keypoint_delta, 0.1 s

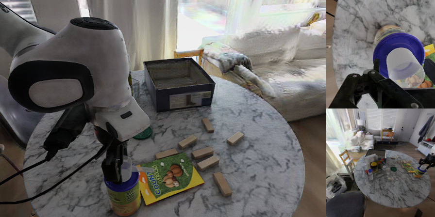R -100 427 338, 0 100 0, 5 0 100, 70. Camera 573, 1 58 81, 100 -1 0

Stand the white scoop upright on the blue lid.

R500492500500500504499500495
